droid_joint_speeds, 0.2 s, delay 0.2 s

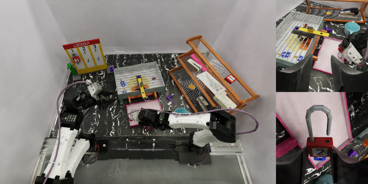R joints 71 80 42 -20 24 -21, 172 -49 67, 55 33 -77, 84 -18 52, 42. L joints -7 34 40 -16 54 6, 190 147 290, 49 -86 -10, -87 -50 1, 36. Camera -192 2 962, 51 2 -86, 1 -100 -2

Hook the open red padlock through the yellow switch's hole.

[0.09, -0.15, -0.38, 0.76, 0.31, 0.28, 1.00, 0.00, 0.00, 0.00, 0.00, 0.00, 0.00, 0.60]
